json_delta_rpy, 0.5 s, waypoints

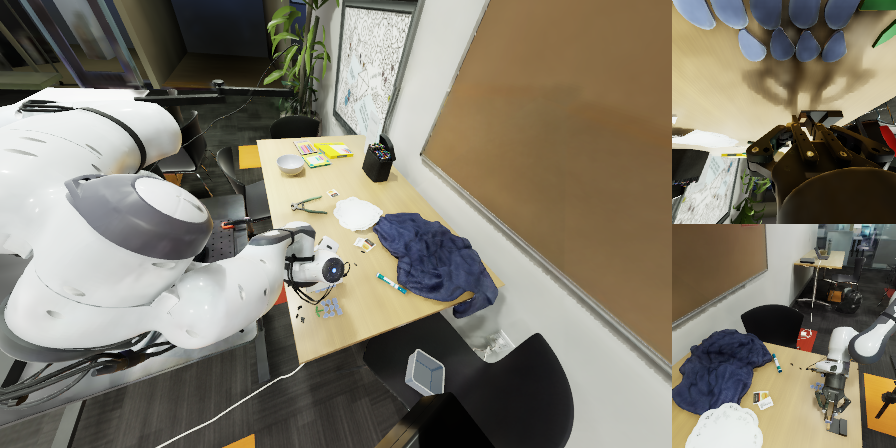R 398 -29 18, 1 67 -74, -100 2 1, 21. Camera 250 -507 754, 33 61 -73, 92 -37 10

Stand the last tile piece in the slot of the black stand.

{"arm": {"position": {"x": 0.3, "y": -1.1, "z": -0.9}, "rotation": {"roll": -0.1, "pitch": -0.2, "yaw": -0.6}, "grip": 0.55}}
